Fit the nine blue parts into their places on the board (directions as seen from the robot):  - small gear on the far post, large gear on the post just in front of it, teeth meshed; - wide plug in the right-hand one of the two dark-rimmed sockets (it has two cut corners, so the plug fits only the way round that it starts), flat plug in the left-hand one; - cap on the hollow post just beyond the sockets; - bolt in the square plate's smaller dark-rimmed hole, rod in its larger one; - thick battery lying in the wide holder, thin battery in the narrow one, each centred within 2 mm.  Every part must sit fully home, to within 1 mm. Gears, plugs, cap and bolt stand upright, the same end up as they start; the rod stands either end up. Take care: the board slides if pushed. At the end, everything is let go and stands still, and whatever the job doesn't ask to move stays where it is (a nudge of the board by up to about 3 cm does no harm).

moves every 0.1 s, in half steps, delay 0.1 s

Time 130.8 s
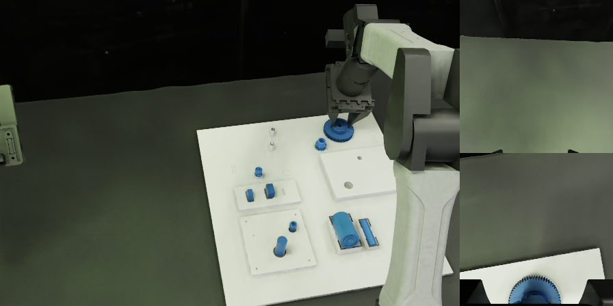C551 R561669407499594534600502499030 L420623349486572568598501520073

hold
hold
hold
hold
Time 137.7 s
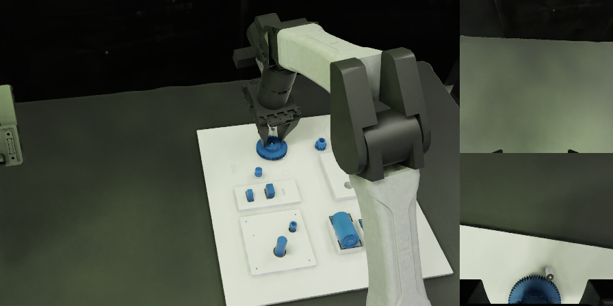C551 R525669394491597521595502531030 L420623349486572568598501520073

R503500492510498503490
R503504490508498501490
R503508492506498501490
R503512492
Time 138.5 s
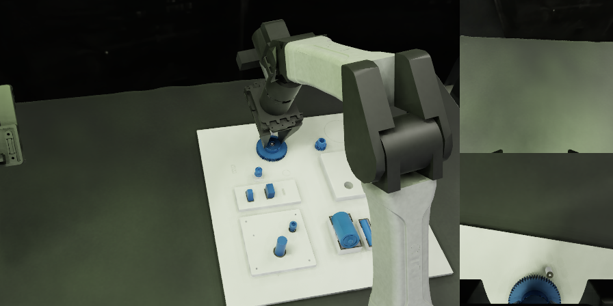C551 R525669394488595530595502531030 L420623349486572568598501520073

R503520490494498497490
R503520490494498497490
R503520490494498497490
R503520490494498497490
R503520490494498497490
R503520490494498497490
R503508494496498500522
R500498500500500500522
R500486500500500500517
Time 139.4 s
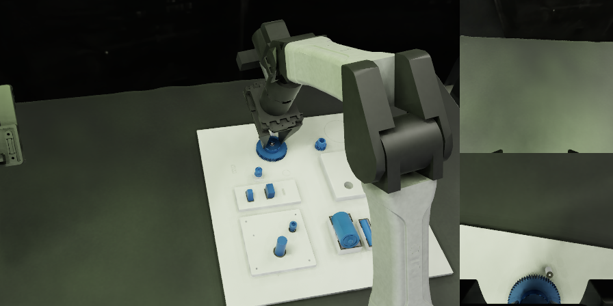C551 R525669394489595530595501531043 L420623349486572568598501520073

R498472504
R496446516506500503500
R493418527512500503500
R517412540521508507500
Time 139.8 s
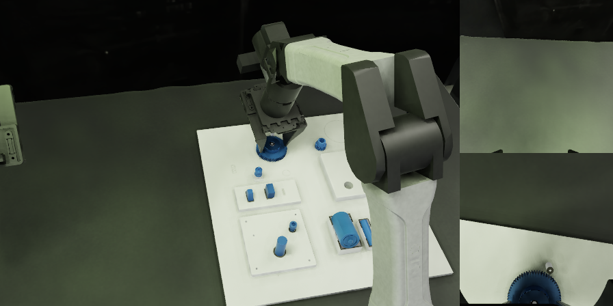C551 R525669393489595528595502531050 L420623349486572568598501520073

R546416548529516508500
R563428542529520508500
R581456532526524505500
R576478521520522504500
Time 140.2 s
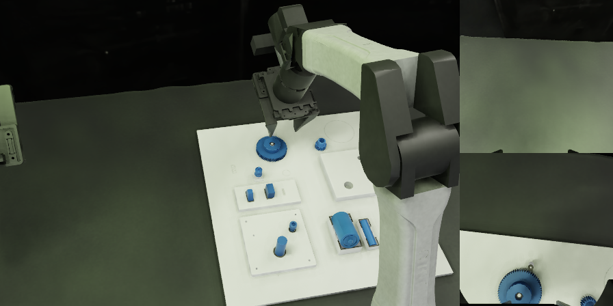C551 R532661396489593536597501525050 L420623349486572568598501520073

R563490514516518504500
R549490514516514504500
R534480520518510504500
R525472523518508504500
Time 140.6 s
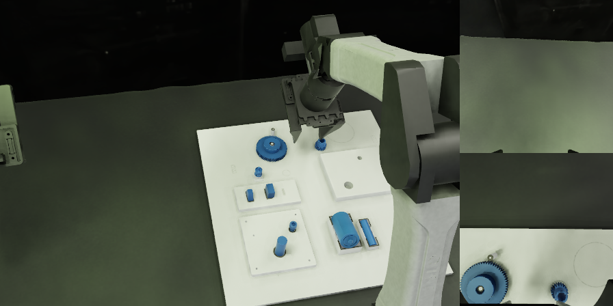C551 R543665394493593536599501516050 L420623349486572568598501520073

R521468527518506502500
R519470525518506502500
R520472521516506502500
R518474518514506502500
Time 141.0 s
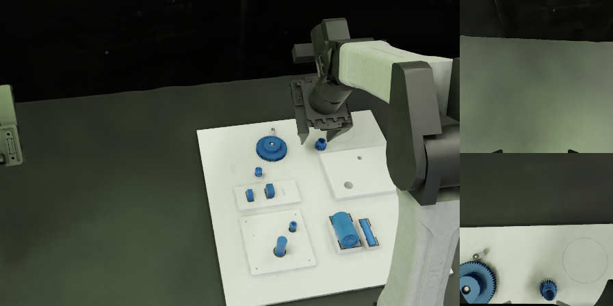C551 R546666393494592538599501513050 L420623349486572568598501520073

R520472521514506502500
R519472523514506502500
R515472522514504502500
R511470522514504502500
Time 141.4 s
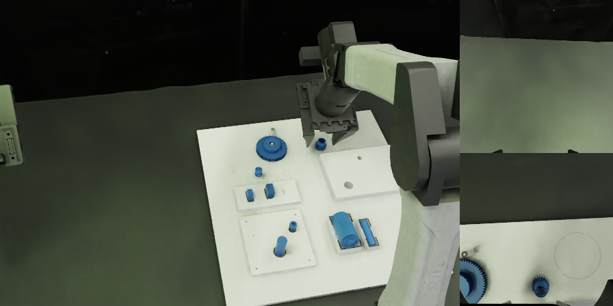C551 R549666393495593537599501511050 L420623349486572568598501520073

R505470523514502502500
R503468523514502502500
R501466524514500502500
R501466524514500502500
R501468524514500502500
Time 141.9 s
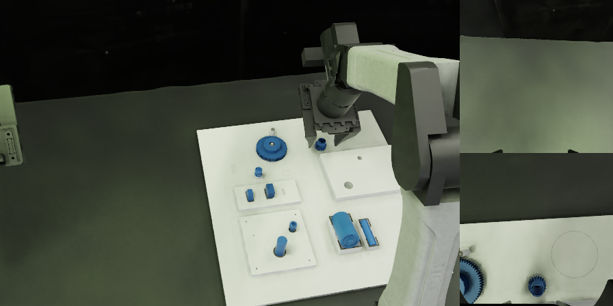C551 R550667392495593537600501510050 L420623349486572568598501520073

R501470524514502502500
R502476520512502501500
R500486514508500501500
R499494508
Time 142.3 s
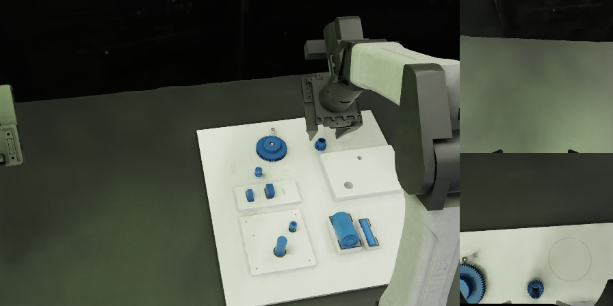C551 R550663395495590543600501509050 L420623349486572568598501520073

R500498504
hold
hold
R499508512502500502484
R500514520504500502484
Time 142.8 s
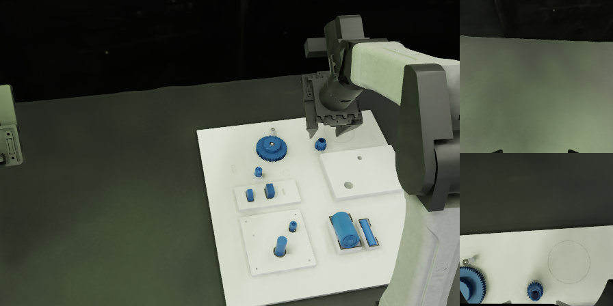C551 R550663395495590543600501509045 L420623349486572568598501520073

R499518524506500501493
R498520520504500500508
R497528508
R498536498494500501500
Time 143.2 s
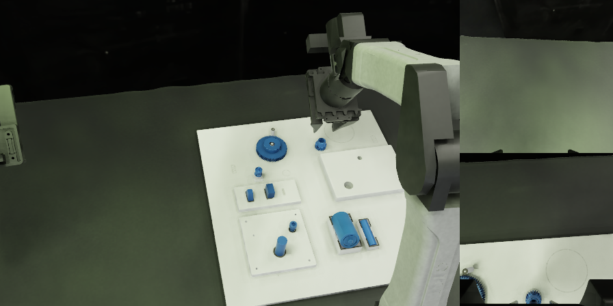C551 R550662399495588548600501509034 L420623349486572568598501520073

R499544490490500501500
R498550484488500501500
R500556480486500500500
R501558478484500498500
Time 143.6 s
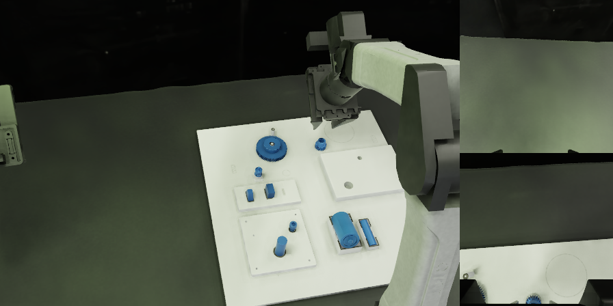C551 R550661400494587550600501509034 L420623349486572568598501520073

R501558476484500500500
R499558476484500500500
R499556476484498500500
R501554476484500500500
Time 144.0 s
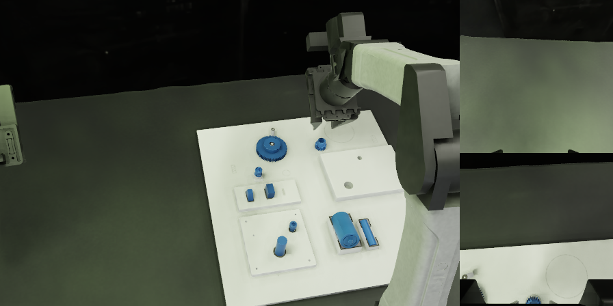C551 R550662400494587550600501509034 L420623349486572568598501520073

R501554476484500498500
R501548476486500498500
R500528484490500499500
R499506496
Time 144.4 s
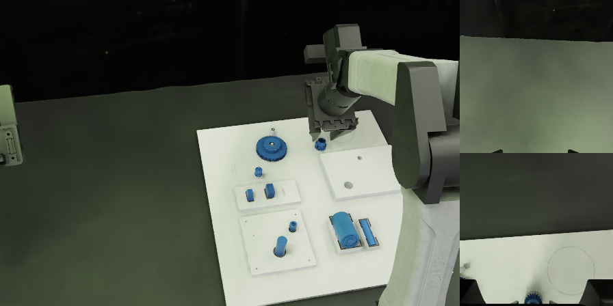C551 R550669397495590544600501509034 L420623349486572568598501520073

R498494502
R498494504
R498494504
R498494504
R498494504
R500494504
R500494504
R500494504
R500494502
hold
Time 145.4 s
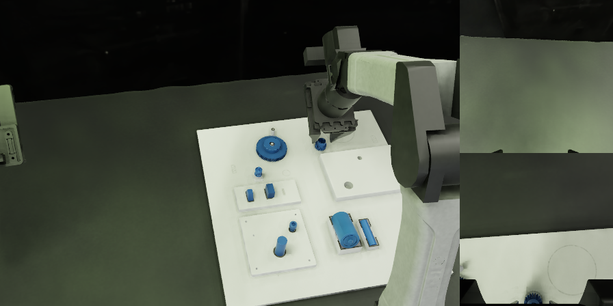C551 R550669397495590544600501509034 L420623349486572568598501520073

hold
R500500496
R499500496
hold
hold
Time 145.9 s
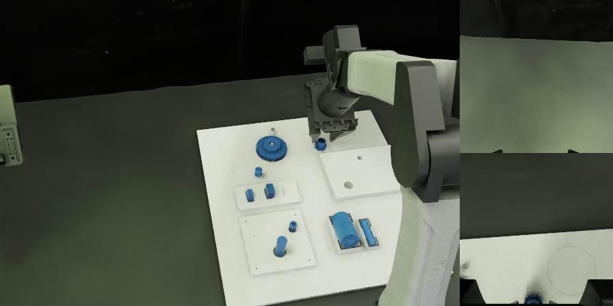C551 R550669397495590544600501509034 L420623349486572568598501520073

hold
hold
hold
R500500500502500500472
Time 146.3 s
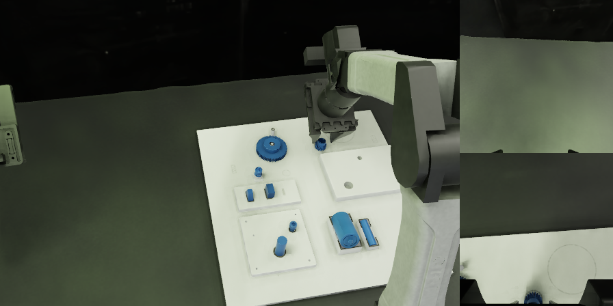C551 R550669397495590543600501509034 L420623349486572568598501520073

R500500500502500500473
R500500500502500500486
R500500500502500500495
R500500500500500500495
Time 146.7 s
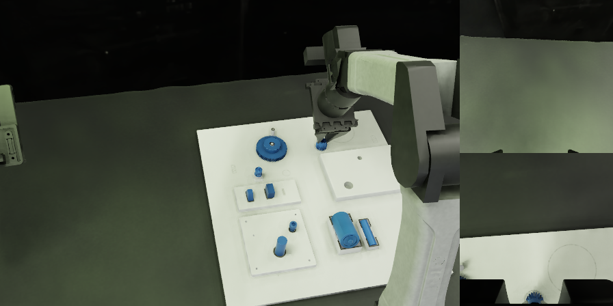C551 R550669397495590543600501509012 L420623349486572568598501520073

R500500500500500500495
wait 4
R497486477486500498490
R492472453472500495490
R468458466468496494490
R443454485469492492490
R447474491475492493490
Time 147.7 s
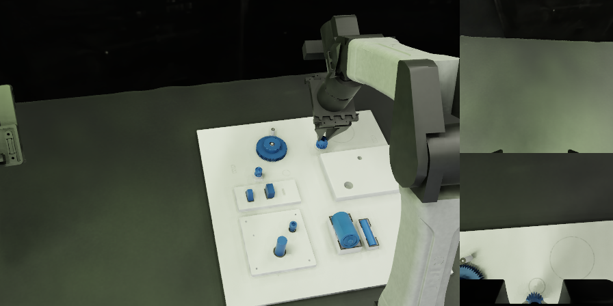C551 R548663395495593537600502509012 L420623349486572568598501520073

R443494487471490492490
R448504479463490489490
R464506485469494490490
R459504505483494494490
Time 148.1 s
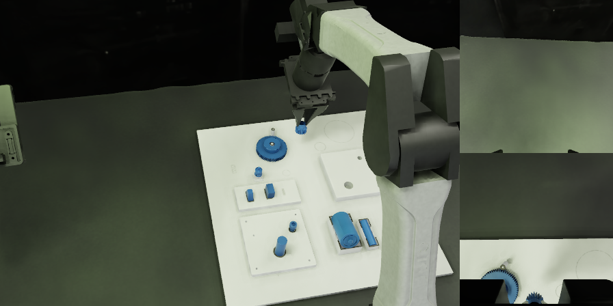C551 R536658400493596529599502516012 L420623349486572568598501520073

R462506511493494495490
R473508519497496496490
R471510525500496496490
R471510525499496496490
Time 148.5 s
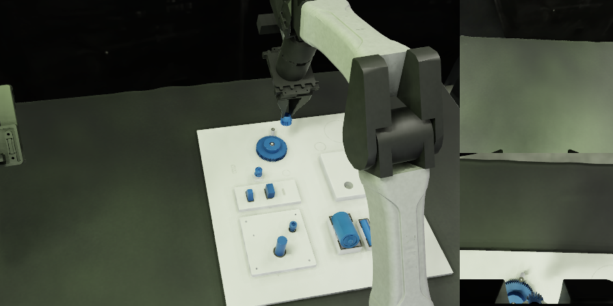C551 R531657403493596528598502519012 L420623349486572568598501520073

R470510529500496496490
R475510525500496496490
R485522504495496493490
R495530493491498493490
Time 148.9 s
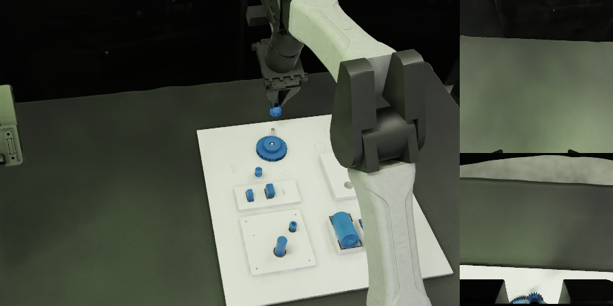C551 R526656409491594532598503521012 L420623349486572568598501520073

R500536486489498493490
R500538486489498493490
R498538486489498493490
R498540484489498493490
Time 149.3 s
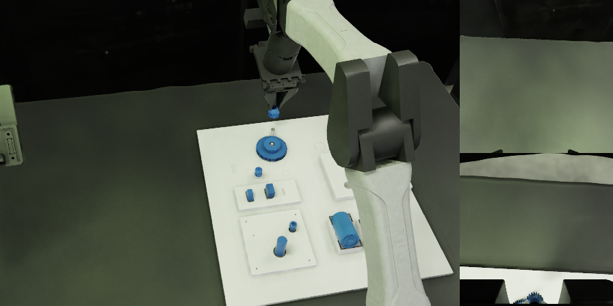C551 R526658409491595530598502521012 L420623349486572568598501520073

R498542484489498493490
R498538484491498493490
R500536486491498493490
R500534486491498493490
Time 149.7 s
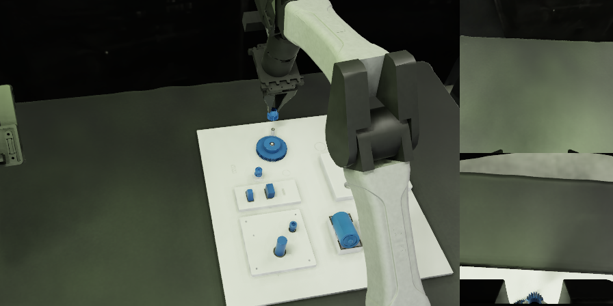C551 R525660408491595529598502521012 L420623349486572568598501520073

R501530490493500493490
R501528490493500493490
R501530490493500493490
R501526490493498495490
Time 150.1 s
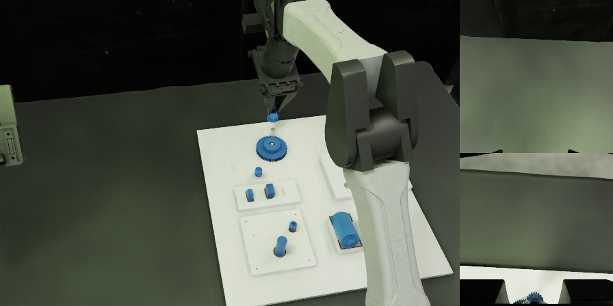C551 R525661408493596528598501521012 L420623349486572568598501520073

R501518492494498497490
R503508494
R502502496
R502500496
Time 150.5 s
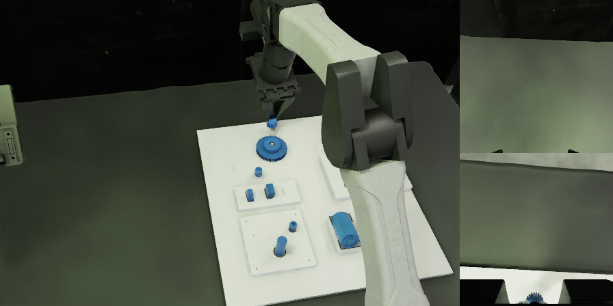C551 R525664407494596526598501522012 L420623349486572568598501520073

R502498496
hold
R500496500
R500496500
R500496500
R500496500
R500496502
R500496502
R500496502
R500496502
R500496502
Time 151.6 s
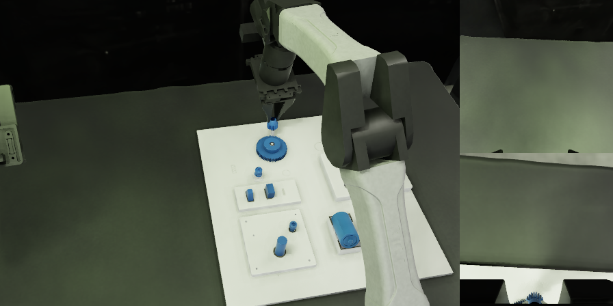C551 R525664406494597525598501522012 L420623349486572568598501520073

R500496502
R500496502
R500496502
R500506500496500498490
R500514498492500497490
R500520498492500497490
R500526498492500497490
R502516498
R500506500498500498490
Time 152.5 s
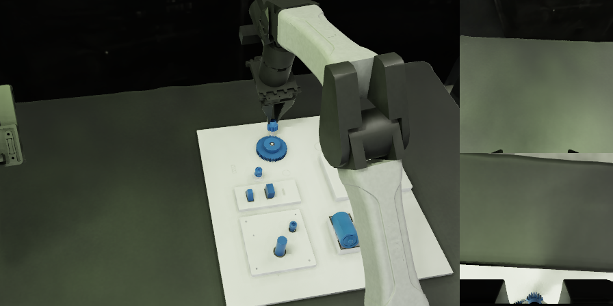C551 R526665406495597522598500522012 L420623349486572568598501520073

R503510488494500497490
R507512475488500497490
R510516465485500494490
R514518455481500494490
R514522451483500494490
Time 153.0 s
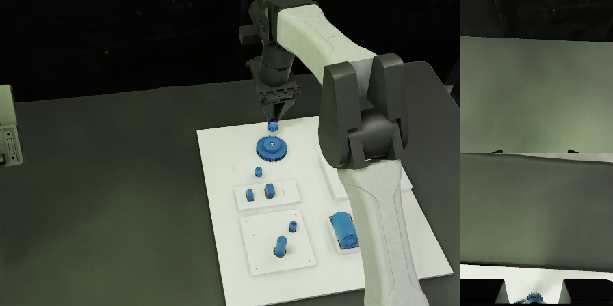C551 R526665405495598521598500522012 L420623349486572568598501520073

R514524451486500496490
R511518463498500500490
R507502473510500503490
R504498484520500504490
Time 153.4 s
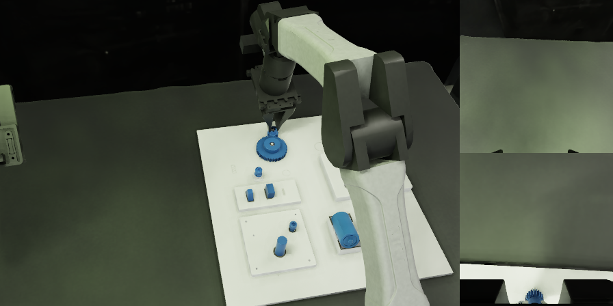C551 R526669404494597523598500522012 L420623349486572568598501520073

R503498492523500507490
R503498494518500504490
R503504494512500503490
R503508494510500503490
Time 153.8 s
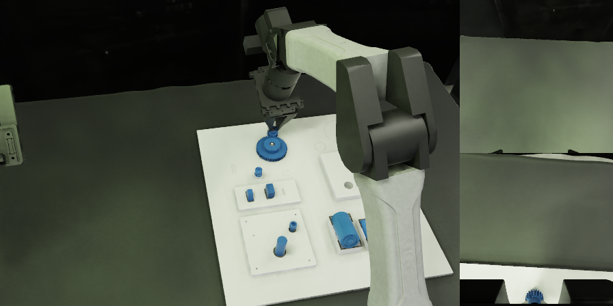C551 R526669404491593535598501522012 L420623349486572568598501520073

R503514490506500501490
R503520488
R504526486496500500490
R504526486
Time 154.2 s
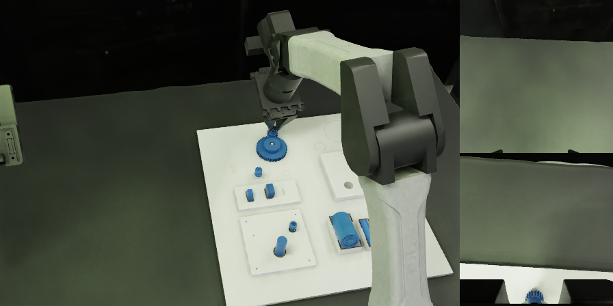C551 R526669404490592539598502522012 L420623349486572568598501520073

R504526486494500497490
R504526486494500497490
R504526486494500497490
R504526486494500497490
R504526486494500497490
R504526486494500497490
R504526486494500497490
R504526486494500497490
R503512494496500500528
R500498500500500500528
R500488500500500500525
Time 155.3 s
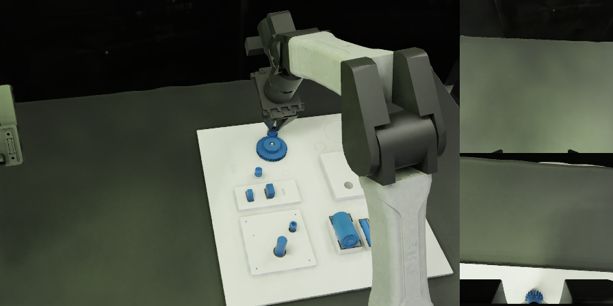C551 R526669404490592539598501522025 L420623349486572568598501520073

R500478500
R504458484492500497500
R510438471486502496500
R511406457490504499500
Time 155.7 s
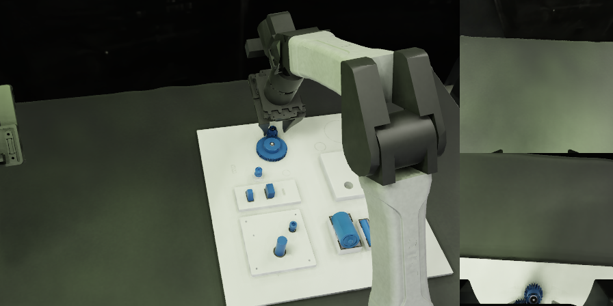C551 R527668402491593535598501522039 L420623349486572568598501520073

R513386447494504499500
R515388427496506500500
R516394421498506500500
R514410417496506500500
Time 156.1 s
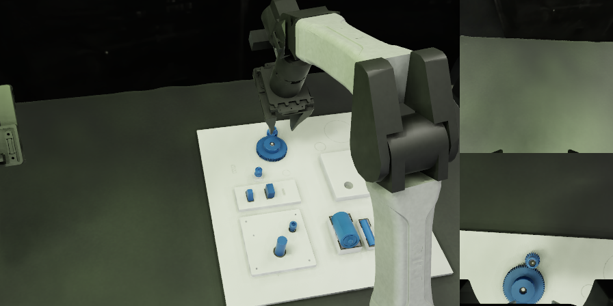C551 R529657394493595530598501522039 L420623349486572568598501520073

R511444431494506499500
R511458427490506499500
R514460421488508499500
R515448409488508499500
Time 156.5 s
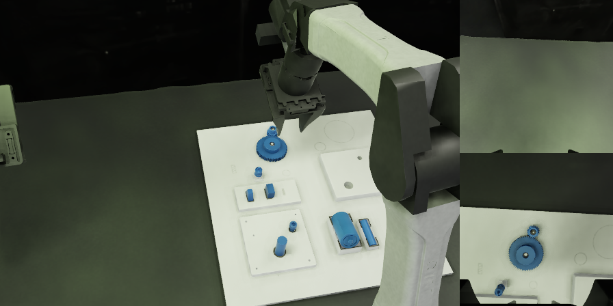C551 R532649382494597525598501521039 L420623349486572568598501520073

R511448431494506499500
R511444431496506500500
R511448425496506500500
R515450415492508499500
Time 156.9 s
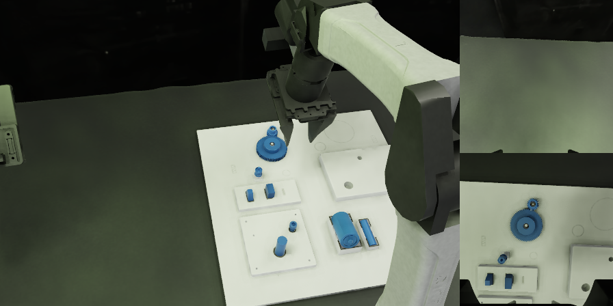C551 R534643372495598521598501520039 L420623349486572568598501520073

R511454431494506499500
R511448431498506500500
R512444423500506500500
R512444423502506500500
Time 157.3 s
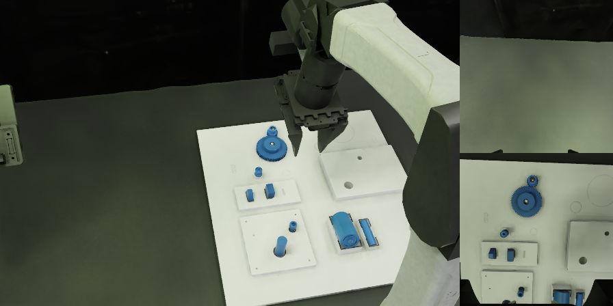C551 R535637362495598518598501519039 L420623349486572568598501520073

R510444433506504503500
R507462459506504503500
R505480474
R502490486
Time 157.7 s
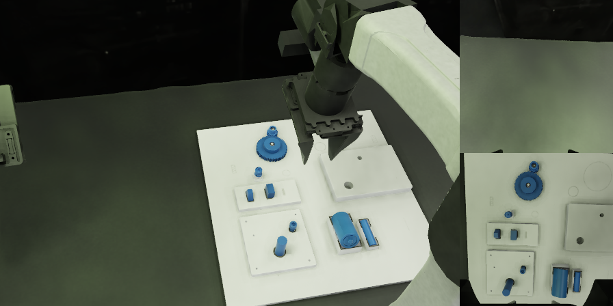C551 R537631355494598520598502519039 L420623349486572568598501520073

R499492490
R499490492
R499490494
R499490494
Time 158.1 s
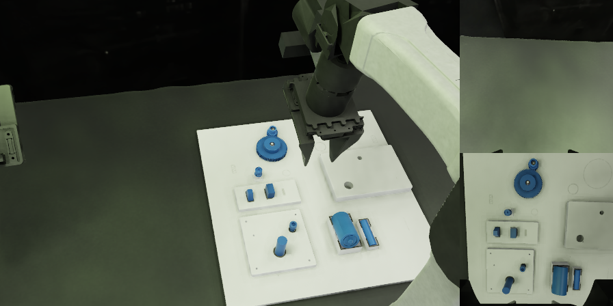C551 R537631354495598520598502518039 L420623349486572568598501520073

R499492496
R500494498
hold
hold
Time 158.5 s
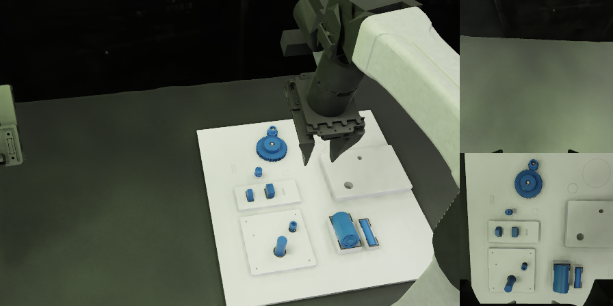C551 R536630354494598521599502517039 L420623349486572568598501520073

hold
hold
R511516495496496500513
R521532491492492501513
R538552487484492498507
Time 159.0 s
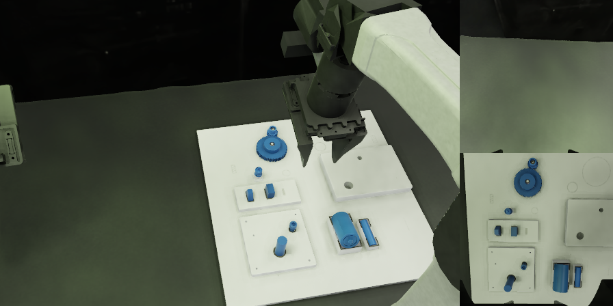C551 R537631352495598519598502517050 L420623349486572568598501520073

R545562492480492498500
R536552500484494500500
R533560506482494500500
R533574508480494500500
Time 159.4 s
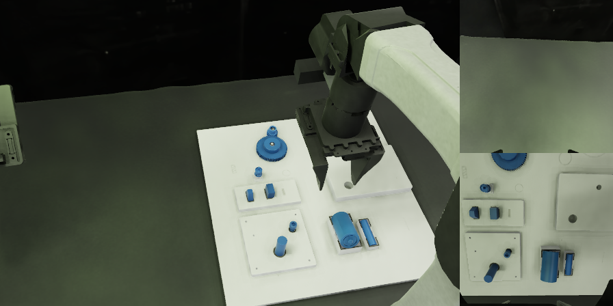C551 R545639348500600508599499517051 L420623349486572568598501520073

R531574508480496502500
R527574513484498502500
R518564520489498505500
R513560524493498505500
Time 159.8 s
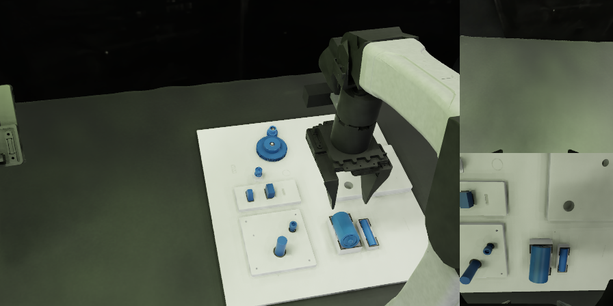C551 R551648345503600494599498516051 L420623349486572568598501520073

R511556524495498505500
R507546523497498506500
R504540519499498506500
R500536514499498506500
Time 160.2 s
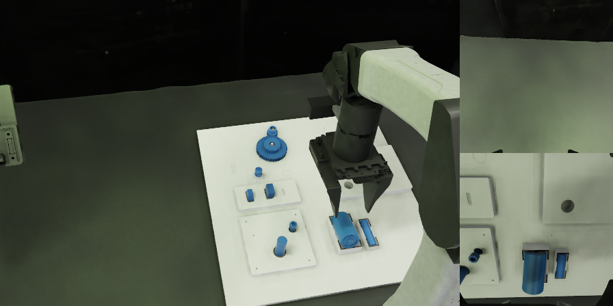C551 R553654345503599488599499515051 L420623349486572568598501520073

R499536512497498506500
R499536510
R501536510497498506500
R501534508497498506500
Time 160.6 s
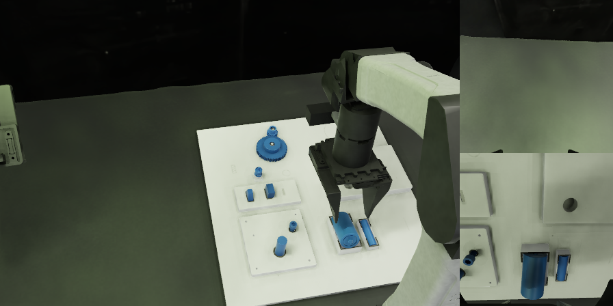C551 R553657343503599486599499516051 L420623349486572568598501520073

R500530514
R498526516
R498522518
R498520518503500506500
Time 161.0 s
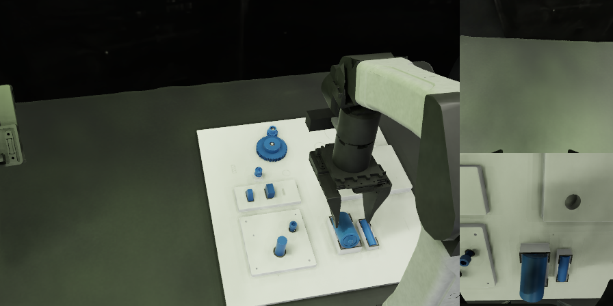C551 R554658343504599484599499516051 L420623349486572568598501520073

R498520518
R498518518
R496516516
R495510509
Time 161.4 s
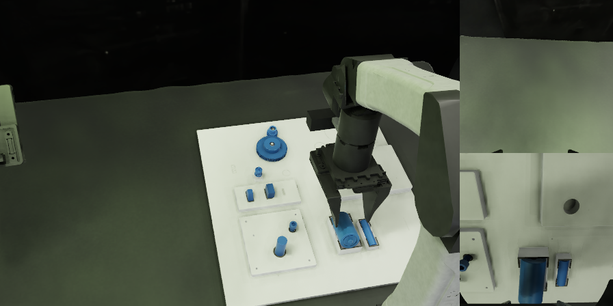C551 R554660344503599485599500515051 L420623349486572568598501520073

R495504505
hold
hold
hold
